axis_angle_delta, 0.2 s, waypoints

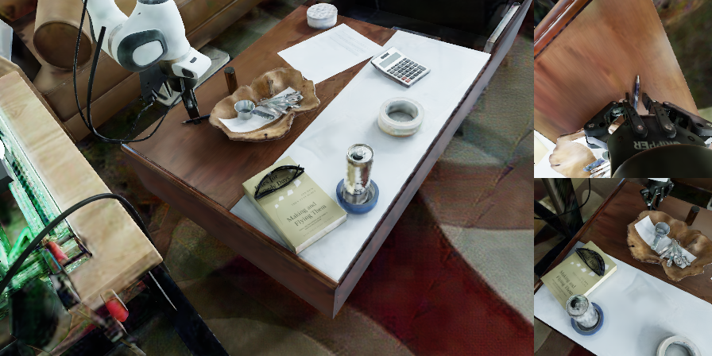R 453 197 19, 0 0 -100, 41 91 0, 34. Camera 158 -594 721, 33 53 -78, 76 -64 -11

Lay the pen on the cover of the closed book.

position: 0.4 0.2 -0.6; rotation: -0.20 -0.72 -0.67 0.5; gripper: 3.1
